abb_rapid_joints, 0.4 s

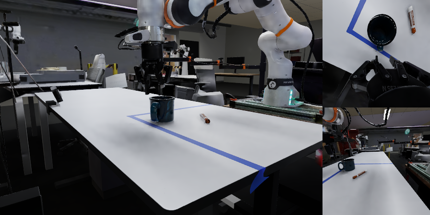R joints -1 47 -1 -70 -1 115 -35, 747 -21 125, -4 -2 -100, -56 83 0, 48. Camera 1140 661 218, -52 -83 -19, -85 53 -1
MoveAbsJ [-0.9,46.7,-0.7,-69.8,-0.7,114.7,-35.3], vmax, fine, tool0;
g_MoveTo 48.3;

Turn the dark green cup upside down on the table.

MoveAbsJ [-1.0,49.2,-1.0,-67.0,-2.0,112.9,-34.3], vmax, fine, tool0;
g_MoveTo 47.6;
